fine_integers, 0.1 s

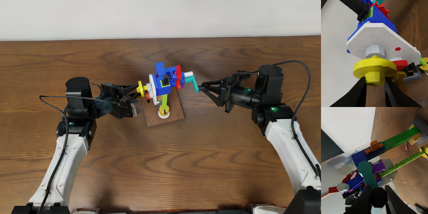R 389 -109 249, 46 81 -35, -47 -11 -87, 16. L 384 109 247, 54 -78 -32, -65 -15 -74, 21. Camera 50 42 932, 38 -1 -93, -3 -100 0
38916,-10870,24895,-17443,8263,-1027,1609,38437,10891,24701,15013,-20270,18142,2069

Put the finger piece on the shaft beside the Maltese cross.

38760,-10590,24818,-17466,8203,-938,0,38223,10944,24515,15135,-20355,18166,0
